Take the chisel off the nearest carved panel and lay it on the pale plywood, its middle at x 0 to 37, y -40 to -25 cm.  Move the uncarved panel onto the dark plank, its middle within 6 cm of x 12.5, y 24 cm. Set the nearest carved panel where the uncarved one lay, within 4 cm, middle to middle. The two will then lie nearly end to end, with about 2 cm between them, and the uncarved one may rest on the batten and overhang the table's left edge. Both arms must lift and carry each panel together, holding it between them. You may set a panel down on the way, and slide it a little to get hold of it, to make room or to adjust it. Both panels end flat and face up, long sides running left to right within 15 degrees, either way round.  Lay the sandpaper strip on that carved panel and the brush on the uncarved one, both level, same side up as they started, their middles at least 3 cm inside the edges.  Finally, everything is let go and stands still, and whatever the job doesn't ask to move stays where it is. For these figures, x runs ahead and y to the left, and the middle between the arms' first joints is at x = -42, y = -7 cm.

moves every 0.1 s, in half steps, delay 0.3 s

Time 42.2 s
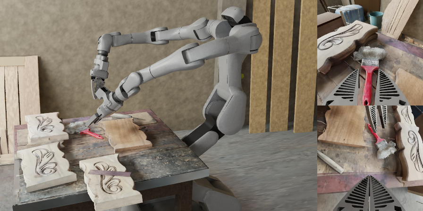C520 R411673763483589458410468469000e507604819 L412686702437569536553504585051e532577653

hold
hold
hold
hold
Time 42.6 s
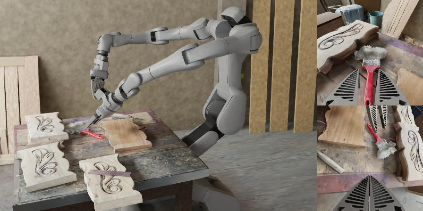C520 R411673763483589458410468469000e507604819 L411687702437569536553504585051e532577654

L500506500
L500512500
L502526501
L501534503
L501534503
L501520503
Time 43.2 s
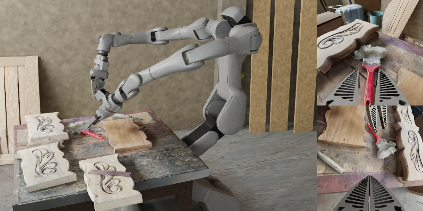C520 R411673763483589458410468469000e507604819 L411688701437569536553504585051e532579654

L501516503
L501516503
L501518503
L501514503
